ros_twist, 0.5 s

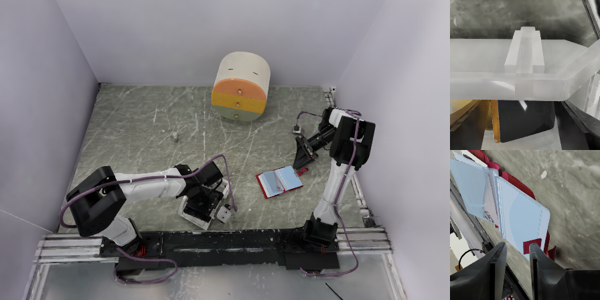R 289 -303 37, -27 74 -61, 21 -58 -79, 23. L 123 69 28, -15 -32 -94, -87 50 -3, 56. Camera -175 35 938, 51 -5 -86, -3 -100 4

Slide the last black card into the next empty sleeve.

right_twist: {linear: {x: 0.000, y: 0.000, z: 0.000}, angular: {x: 0.00, y: 0.00, z: 0.00}}
right_gripper: {position: 0.024}
left_twist: {linear: {x: 0.005, y: -0.005, z: 0.028}, angular: {x: -0.02, y: -0.04, z: 0.00}}
left_gripper: {position: 0.050}
